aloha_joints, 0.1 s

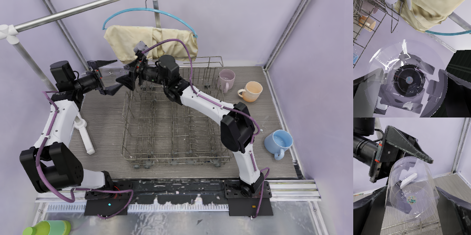R joints 45 122 108 24 -30 8, 387 208 340, 25 96 14, 97 -24 -7, 71. L joints 13 83 68 -8 56 -100, 399 235 327, 70 -68 -22, 49 22 84, 89. Camera -112 -6 856, 50 1 -87, -1 -100 -1
[0.220, 1.441, 1.180, -0.144, 0.971, -1.754, 1.00, 0.785, 2.135, 1.885, 0.411, -0.528, 0.143, 0.81]

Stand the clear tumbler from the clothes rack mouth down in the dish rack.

[0.284, 1.405, 1.185, -0.261, 1.057, -1.671, 1.00, 0.785, 2.128, 1.878, 0.428, -0.530, 0.162, 0.34]
